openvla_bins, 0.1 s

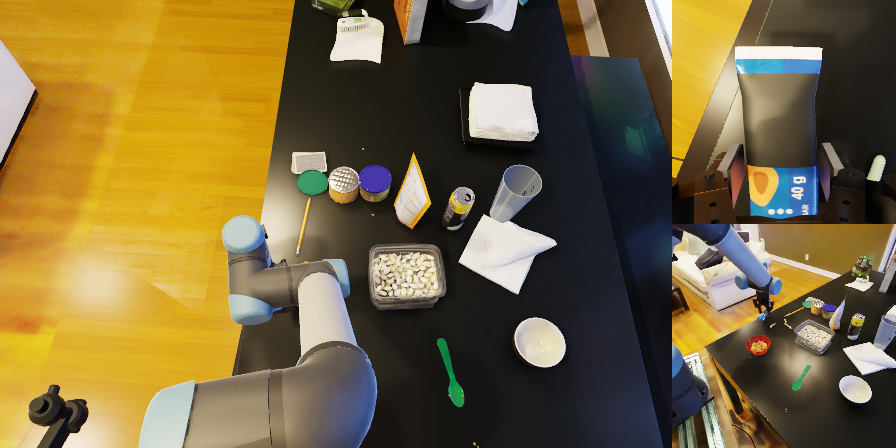R -175 149 1113, 0 46 89, 94 -31 16, 45. Camera 1116, 0 -46 -89

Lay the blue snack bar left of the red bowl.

128 129 128 128 128 128 135
